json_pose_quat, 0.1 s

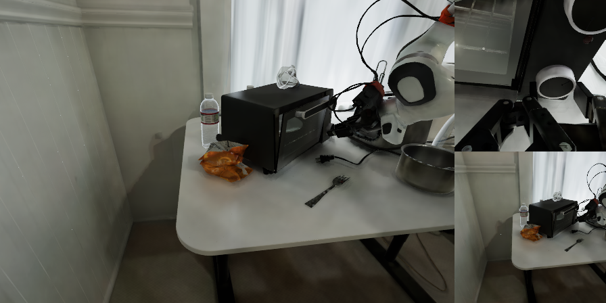R 676 157 67, 74 37 -56, 55 -81 21, 42. Camera 18 666 366, 87 -16 -46, -18 -98 1
{"arm": {"position": [0.676, 0.157, 0.067], "rotation": [0.048, -0.828, -0.307, -0.467], "gripper": 0.042}}

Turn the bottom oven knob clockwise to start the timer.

{"arm": {"position": [0.685, 0.168, 0.066], "rotation": [0.119, -0.857, -0.215, -0.453], "gripper": 0.004}}
